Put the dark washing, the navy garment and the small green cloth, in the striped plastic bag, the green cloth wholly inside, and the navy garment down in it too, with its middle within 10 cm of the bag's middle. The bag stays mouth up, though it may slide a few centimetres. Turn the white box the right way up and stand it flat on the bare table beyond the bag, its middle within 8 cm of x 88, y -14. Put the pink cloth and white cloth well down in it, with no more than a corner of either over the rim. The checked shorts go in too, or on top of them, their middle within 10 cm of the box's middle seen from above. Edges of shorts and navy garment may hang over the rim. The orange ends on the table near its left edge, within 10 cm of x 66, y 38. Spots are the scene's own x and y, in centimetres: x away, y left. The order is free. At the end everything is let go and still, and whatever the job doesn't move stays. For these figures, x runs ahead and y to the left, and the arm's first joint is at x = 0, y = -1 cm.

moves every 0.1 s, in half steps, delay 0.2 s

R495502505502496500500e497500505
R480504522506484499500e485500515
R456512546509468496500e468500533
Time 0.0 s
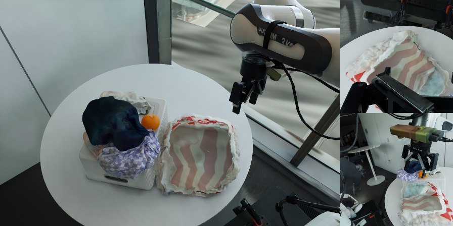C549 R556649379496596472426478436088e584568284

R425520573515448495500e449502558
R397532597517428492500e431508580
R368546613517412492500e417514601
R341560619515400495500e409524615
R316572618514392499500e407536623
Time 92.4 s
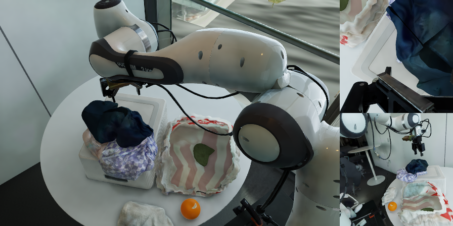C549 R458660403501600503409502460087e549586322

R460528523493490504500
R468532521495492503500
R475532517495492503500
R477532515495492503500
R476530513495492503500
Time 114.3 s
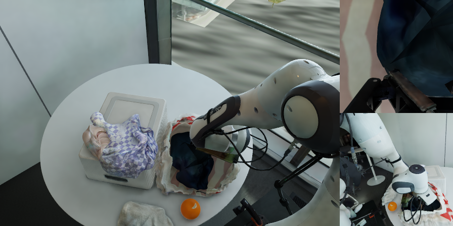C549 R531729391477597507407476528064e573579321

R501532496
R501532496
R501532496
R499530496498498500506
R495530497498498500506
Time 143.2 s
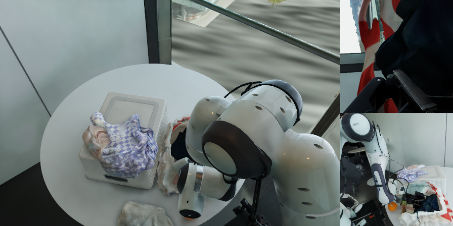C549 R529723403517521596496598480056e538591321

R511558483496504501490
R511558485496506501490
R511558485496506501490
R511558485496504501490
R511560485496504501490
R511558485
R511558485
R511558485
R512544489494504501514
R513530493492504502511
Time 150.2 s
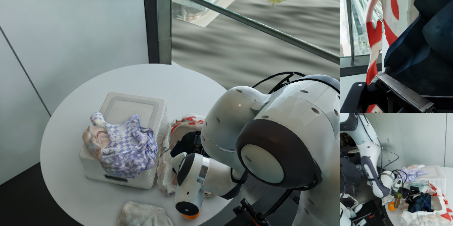C549 R527717394519538591492593463088e550579311

R504482501469494496500
R509470504456490495500
R514454509452490494500
R517452511455484489500
R514460509456480487500
R509474506461474481500
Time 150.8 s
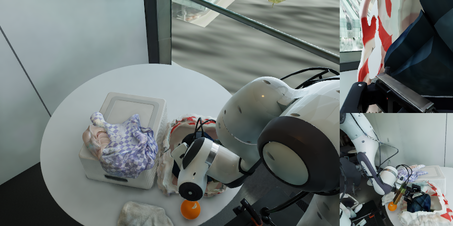C549 R527715393516557581498582443088e558575307

R507488507463472479500
R506498507467468476500
R504502507468466476500
R504506509470464475500
R504508509472462475500
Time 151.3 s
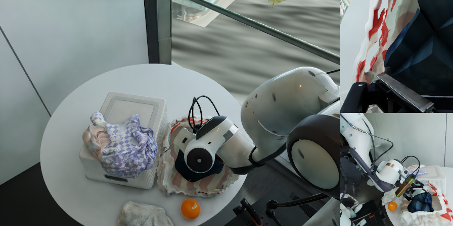C549 R528710392512574566518564425088e567571301

R506510509474462475500
R508512509476460474500
R508514509478458474500
R510518508478458474500
R511520506480458473500
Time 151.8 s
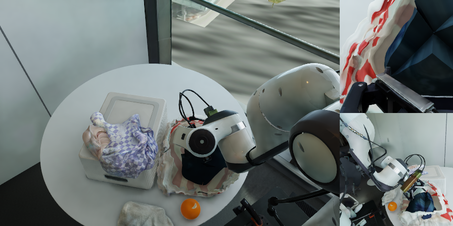C549 R528711391509583555546546424088e568571302

R511526504480458473500
R512530500480456473500
R513534495481456475500
R515536495483454475500
R515536493485454477500
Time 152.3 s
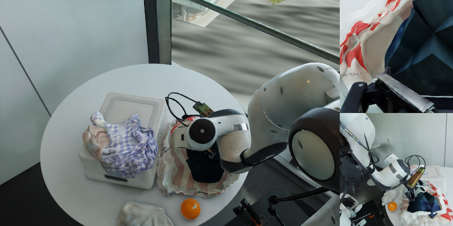C549 R528712391508587548572528437088e568571303

R515538493485454477500
R513540493485454477500
R513550493485454479500
R511560496486454480500
R510572500490466490500
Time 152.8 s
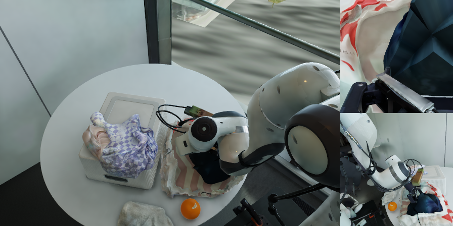C549 R529715389507590544591512461088e568572305

R507580507493476495500
R507566513496488499500
R506566519498496502500
R504562522499500504500
R504560522501502506500
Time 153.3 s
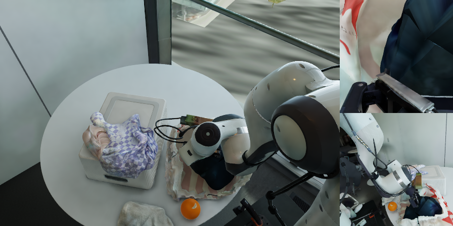C549 R530724387504591541598505480088e565575312

R506552519
R508550517499502504500
R507548515
R509546512497502505500
R508546511497504505500
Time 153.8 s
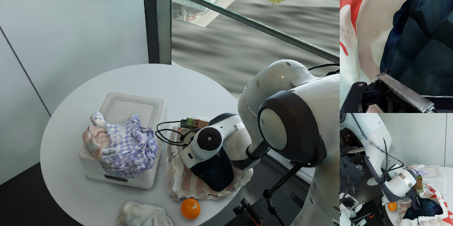C549 R529729389501591542598507481088e563578318

R508548511497504505500
R506548509
R504544507
R504538507
R505532505
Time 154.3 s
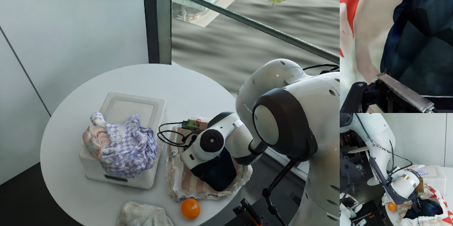C549 R529732390500591542598509481088e562581321

R505530505
R507528503
R507528503
R507526503
R504522501
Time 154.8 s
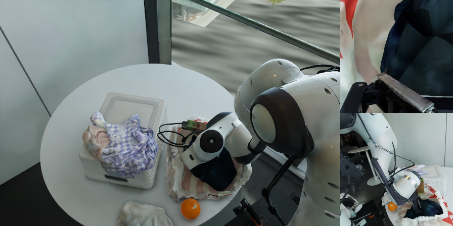C549 R529734390499591542598509481088e561582323

R504516499
R501512496
R501510494
R501510494
R501508494
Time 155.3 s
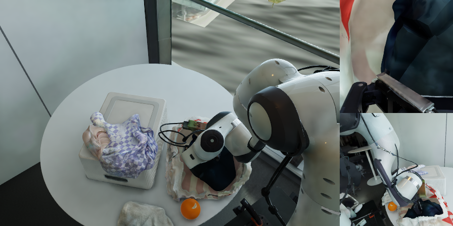C549 R530735391499591542597510480088e561583325

R501508494
R501508494
R501518494502500500500
R501526494
R501536494506500499500
R503546495505502497500
R503552493507504494500
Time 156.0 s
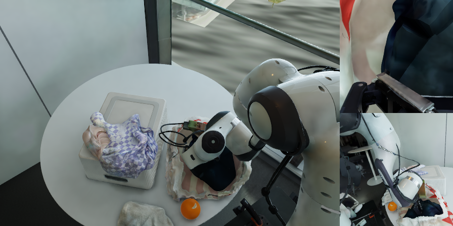C549 R530736392498590543597511481088e561583325

R503560493507504494500
R501564494513504493500
R499568494517506492500
R498570490520506490500
R498572488522508489500
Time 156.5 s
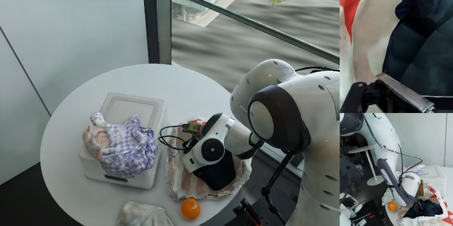C549 R529737393498586550598513482089e561584326

R495572487524508489500
R494576483524508489500
R494578481524506489500
R490582482523506491500
R488584480523506491500
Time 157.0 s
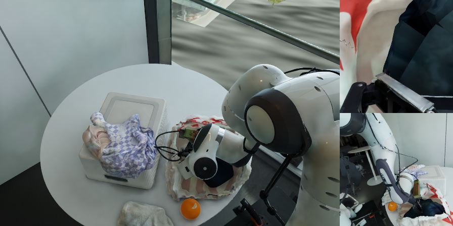C549 R528737396503575566598512482089e559584325

R500500500500500500500
R500500500
R503500495494500501500
R505498493
R504496491
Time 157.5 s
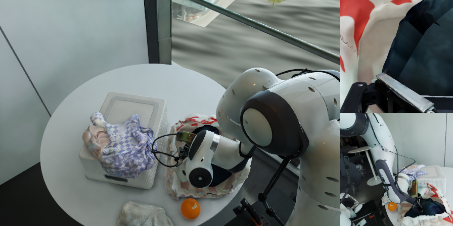C549 R527736398505570572598512481089e557585325

R504496491
R504496491
R504496491
R504504489501500496500
R501514487503500495500
R499520486509502492500
R497526484514502491500
R494524481518504490500
R492522479519506492500
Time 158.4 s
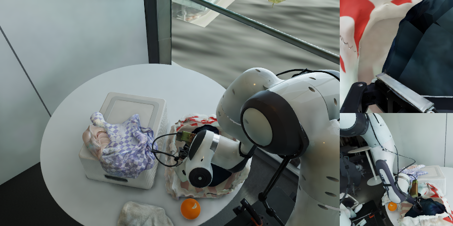C549 R526736398505568573598512482089e557585326

R491522475519506492500
R490520473517506494500
R490520471517506494500
R490518469515506495500
R492518469515504495500
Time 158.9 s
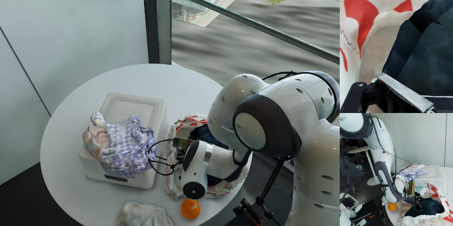C549 R525735399509558581598510482089e553587326

R491518467515504495500
R493516467515504495500
R493516467515506495500
R502506469511504496500
R508494472505504495500
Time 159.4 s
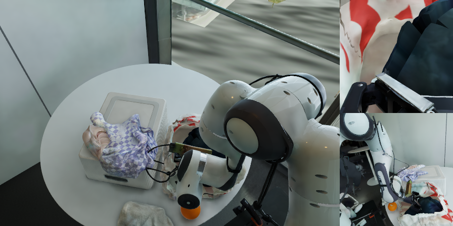C549 R523734398511548587598511482089e549589326

R515488472
R521478471495504497500
R519470461491502498500
R516464450487502499500
R517456443487502499500
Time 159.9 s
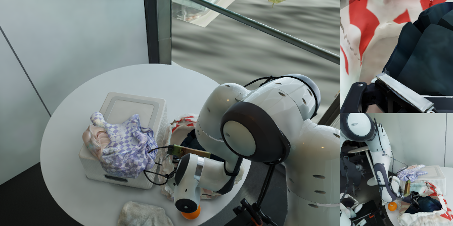C549 R522733397511546588598511482089e547589326

R517448443487502497500
R518450459493502495500
R521452473496500493500
R523458485500500492500
R525464491500502492500
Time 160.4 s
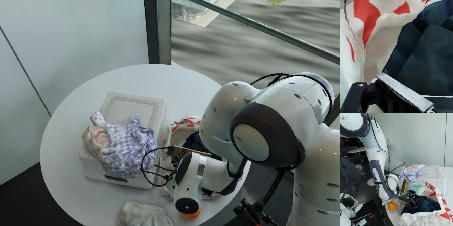C549 R520731390509554584597513481089e550585321

R523468493502502491500
R521468494503502493500
R517470494503502493500
R511474496
R506480499
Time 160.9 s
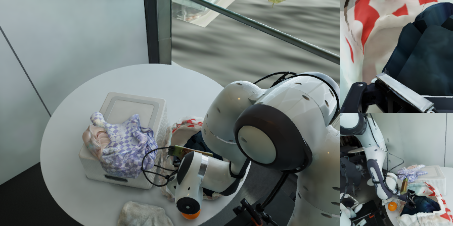C549 R522730389511554583598510481089e551583319

R500488500
hold
R496504503
R496506503
R496506503
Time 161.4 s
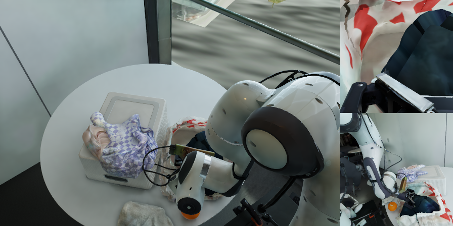C549 R524726388512553584598509480089e553581316

R496506503
R496506503
R496506503
R496506503
R496506503
R496506503
R496506503
R496504501
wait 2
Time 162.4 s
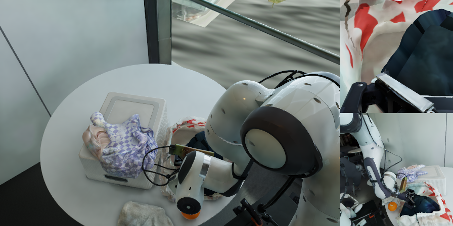C549 R523727389512553584598509480089e552581316

hold
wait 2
R506482501490500502500
R509464502478498502500
R513446501468498503500
R517426505464498501500
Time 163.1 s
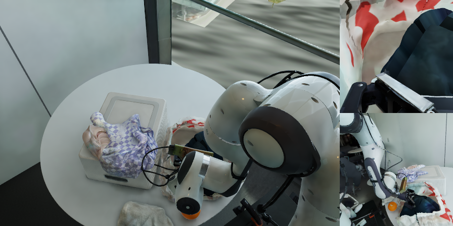C549 R523727388512556582598509480089e554580315

R522414506464496501500
R521410502464494501500
R516430499476494501500
R512452498486496501500
R509474492494496501500
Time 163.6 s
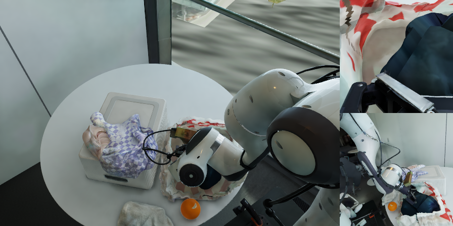C549 R525717390511573568598504479089e562574308

R507490486494496501500
R509494486
R510492490
R511488494
R509486496
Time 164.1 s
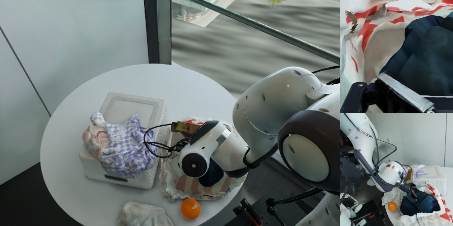C549 R524715390510574566598504480089e565573305

R506488499
R502492498
hold
hold
R498504500
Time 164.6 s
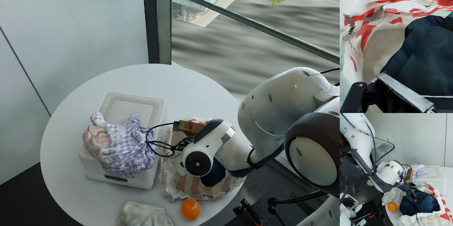C549 R526713389509575566598505481089e566572303

R498504500
R498504502
R498504502
R498504502
R498504502
R498504502
R498504502
R498504502
R498504502
R496504503
R496504503
R496502503
R496500503
R496500503
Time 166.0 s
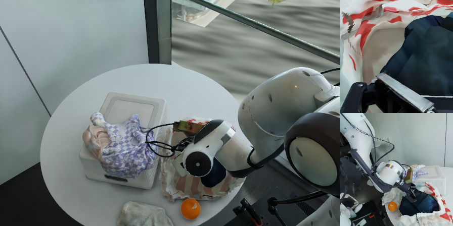C549 R526714389509575566598504481089e566572303

hold
hold
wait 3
R500480490488500500500
R502462481474500501500
R503442473460498502500
